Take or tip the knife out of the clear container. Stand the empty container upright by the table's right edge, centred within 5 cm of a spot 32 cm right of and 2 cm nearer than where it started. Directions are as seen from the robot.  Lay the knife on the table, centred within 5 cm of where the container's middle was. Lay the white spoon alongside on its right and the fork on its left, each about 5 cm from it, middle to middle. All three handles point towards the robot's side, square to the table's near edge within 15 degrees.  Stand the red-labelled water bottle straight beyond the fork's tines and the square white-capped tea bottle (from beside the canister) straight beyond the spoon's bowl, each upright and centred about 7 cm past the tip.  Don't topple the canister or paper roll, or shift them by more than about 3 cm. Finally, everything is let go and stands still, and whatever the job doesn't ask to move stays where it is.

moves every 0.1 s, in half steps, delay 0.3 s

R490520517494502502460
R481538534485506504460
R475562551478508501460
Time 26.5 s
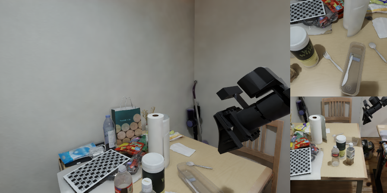C509 R561560354455565561581502558074

R473582557471510501462
R474584552470508500483
R474580549471508501500
R473574550472508503500
R474574549472508503500
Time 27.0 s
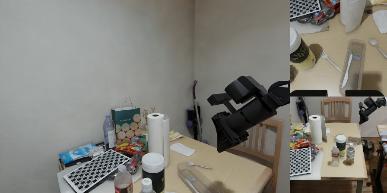C509 R559566360458570558583505555001

R476580548470508503500
R477584547470508503500
R479582543470508503500
R481586539467508502500
R481588539467508502500
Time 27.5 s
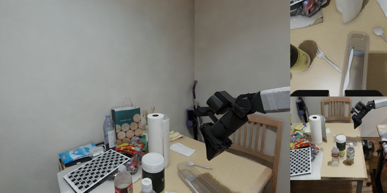C509 R555581372462580547587513548000

R483588535466508501500
R489588526464506499500
R494582515464506499500
R498574504466506498500
R504568495468504497500
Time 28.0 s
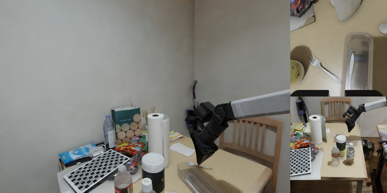C509 R551593384463584539589520542000

R506560491470504497500
R506556488475504496500
R508552487476504495500
R509552486476502495500
R508550487476502495500
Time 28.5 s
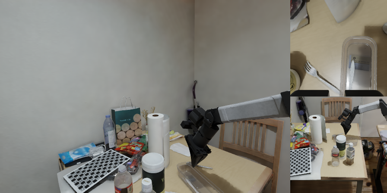C509 R548601391462586533589524538000

R509552486476502495500
R511554484476504495500
R513550480478502494500
R514548475478502494500
R513544473479502495500
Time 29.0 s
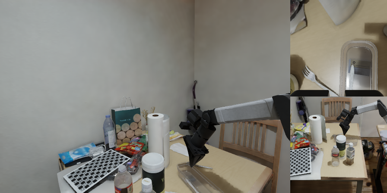C509 R547603394462587532589525538000

R513540473479502495500
R513542473479502495500
R513542473479502495500
R512538476482502496500
R509526481488502497500
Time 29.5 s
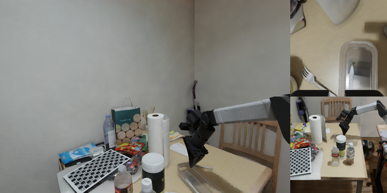C509 R547604394462587531589526537000

R504510489493500498500
R501500494
hold
hold
hold
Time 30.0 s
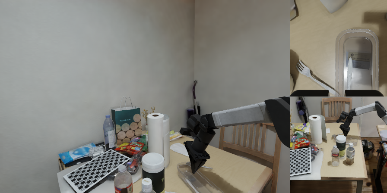C509 R549609391464590524590527534000

R498498504
R498498504
hold
hold
hold
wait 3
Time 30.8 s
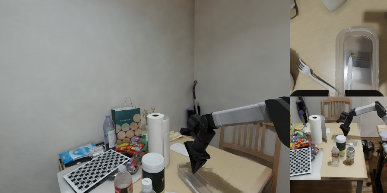C509 R549608391464590524590527534000

R494524515505502504500
R487548527510504507500
R491574524509504506500
R495596514505504504500
R501594502500504503500
R503578500
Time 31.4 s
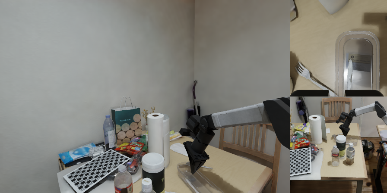C509 R548611393464590526590527534000

R501552504502502503500
R497536510505502504500
R497532510505502504500
R501536504
R502532499
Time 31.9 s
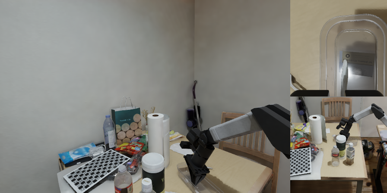C509 R549626391465591523590527533000

R504528495498502501500
R509526496499502498500
R512526496499504496500
R524528499504504485500
R538528501508504474500
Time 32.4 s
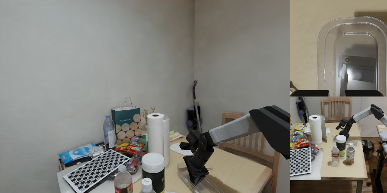C509 R548628392464590525590527534000

R548526507511504464500
R560526510515504454500
R568524514516504448500
R572524514517504445500
R570524510513504450500
R561522505509504458500
R548524494502502469500
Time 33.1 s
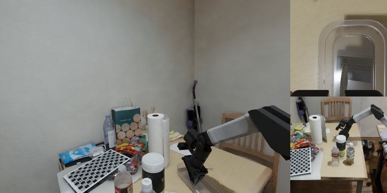C509 R549628393471591529592518535000

R538524484495500476500
R529506479492500483500
R524488472489500486500
R511472477491500492500
R496458485494500499500
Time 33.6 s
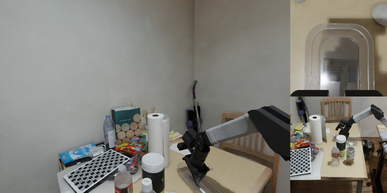C509 R554628397486592536594501534000

R492462496
R492470496
R497478492
R497480492
R495480494
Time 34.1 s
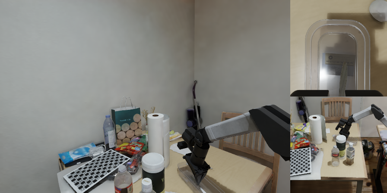C509 R555625395489594533594500534000

R495480494
R495480496
R494480499
R494480499
R497480502
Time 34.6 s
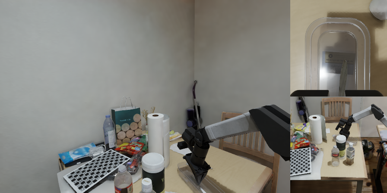C509 R555625394489594532594500534000

R500484503
R500492503
hold
R502508499
R503508498
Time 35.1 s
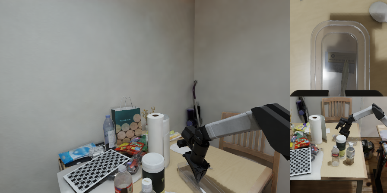C509 R555622394488594533594500534000

R503508498
R503508498
R503508498
R502508499
R502508499
R502508499
R512514503504500492520
R522518509510502483520
R520526510508502484516
R510524517512500489500
R501520519510498493500
R499524516508498494500
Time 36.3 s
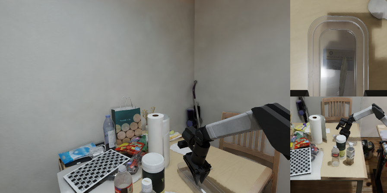C509 R556623393491594532594498533021

R498526514506498495500
R500530513506498495500
R500536510505498496500
R502540509504498495500
R503540508504498495500
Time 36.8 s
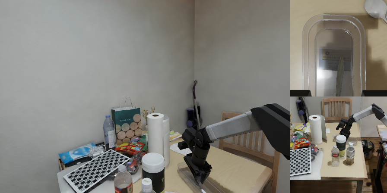C509 R557624394493594534594495533020

R502536509504498495500
R503536508502498493500
R502532509502498493500
R502530509502498493500
R502530509502498493500
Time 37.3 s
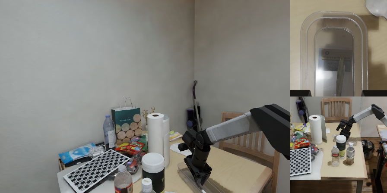C509 R557626393492593535594495533020

R502532509502498493500
R500526507
R500514507
R500514507
R500514507
R500514507
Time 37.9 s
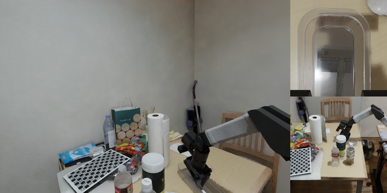C509 R557628394494593535594493533020

R500514507
R500514507
R500514507
R500514507
R500514507
R500514507
R500514507500500500480
R500514507500500500480
R505514504499502498492
R504514499499502498492
R506514498499502498492
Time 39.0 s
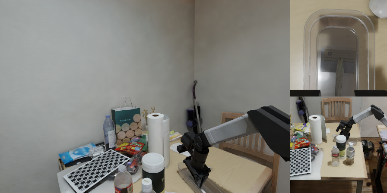C509 R556628394494593536594493534009

R510494487493502500492
R515474476488500501492
R515440469487500502492
R513406463485500506492
R514380465486500508492
R508356474492500513492
R502346493502502516492
R500346503508502517492
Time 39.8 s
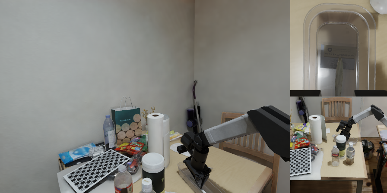C509 R557628392495594532594493535008

R500376500506502515492
R503406488501500512492
R507428480497500510492
R507434480496500508492
R505434484499500508492
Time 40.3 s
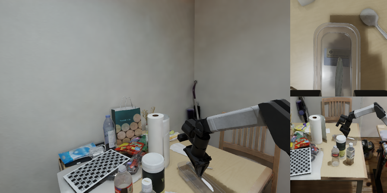C509 R557614394491594534594496534008

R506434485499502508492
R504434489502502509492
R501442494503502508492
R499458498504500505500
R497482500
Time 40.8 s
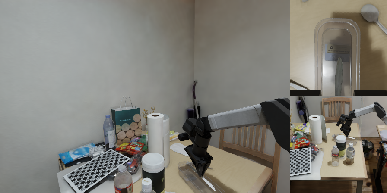C509 R557612392491594531594498534004

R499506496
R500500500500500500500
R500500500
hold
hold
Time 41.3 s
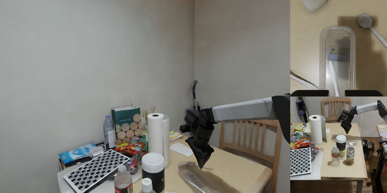C509 R557603392487593534594500534000

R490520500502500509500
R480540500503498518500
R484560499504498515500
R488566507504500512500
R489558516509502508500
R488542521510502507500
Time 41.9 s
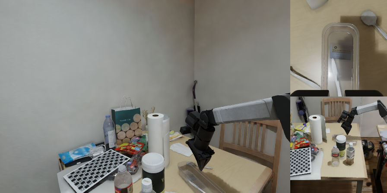C509 R557606390484593532594503535000

R492542516506502505500
R496540511
R498544507501502502500
R501548502
R501546502
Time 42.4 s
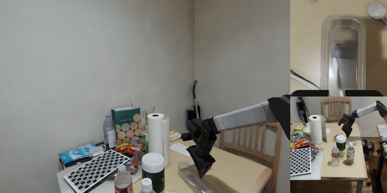C509 R556613390481593532593506536000

R504552499499502498500
R505554496496502498500
R504550499
R502546503
R502546503
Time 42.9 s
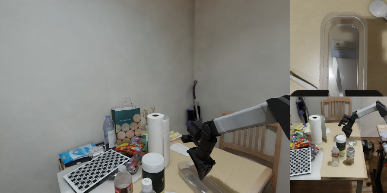C509 R556615389481593532593506536000

R503546500
R501546502
R503546500
R503542500
R503532500
R501516502
R498502504
